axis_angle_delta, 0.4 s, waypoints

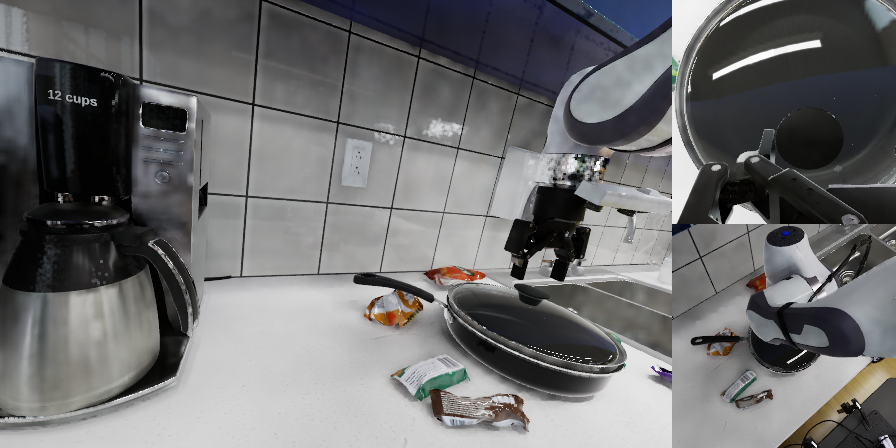R 523 -57 151, -1 -1 -100, 16 99 -1, 87. Camera 246 470 297, 90 -39 -20, -37 -92 14

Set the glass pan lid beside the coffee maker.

position: 1.2 -1.6 -3.2; rotation: 0.25 -0.78 0.58 0.9
